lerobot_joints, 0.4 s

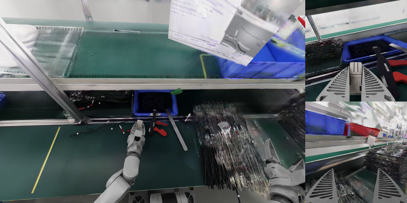R joints -129 0 9 -159 14 4 -41, 254 -500 293, 70 -70 -14, -71 -70 0, 119. L joints 72 48 25 -126 -33 17 34, 512 174 69, 91 -11 -41, -19 -97 -16, 34. Camera 160 149 830, 58 -8 -81, -6 -100 6
{"right_j1.pos": -128.8, "right_j2.pos": 0.3, "right_j3.pos": 8.7, "right_j4.pos": -158.6, "right_j5.pos": 14.1, "right_j6.pos": 3.9, "right_j7.pos": -40.9, "right_grip.pos": 99, "left_j1.pos": 72.1, "left_j2.pos": 47.8, "left_j3.pos": 25.0, "left_j4.pos": -126.4, "left_j5.pos": -33.4, "left_j6.pos": 17.2, "left_j7.pos": 33.8, "left_grip.pos": 29}

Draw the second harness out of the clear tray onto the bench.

{"right_j1.pos": -128.8, "right_j2.pos": 0.3, "right_j3.pos": 8.7, "right_j4.pos": -158.6, "right_j5.pos": 14.1, "right_j6.pos": 3.9, "right_j7.pos": -40.9, "right_grip.pos": 99, "left_j1.pos": 74.5, "left_j2.pos": 47.8, "left_j3.pos": 25.7, "left_j4.pos": -121.9, "left_j5.pos": -32.1, "left_j6.pos": 11.2, "left_j7.pos": 31.6, "left_grip.pos": 41}
